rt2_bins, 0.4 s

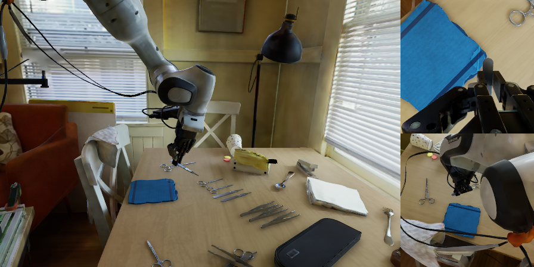R 557 207 91, -15 29 -95, 87 49 1, 12. Camera 252 -579 432, 43 86 -27, 90 -44 3

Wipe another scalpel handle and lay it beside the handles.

0 146 97 128 122 124 169 255
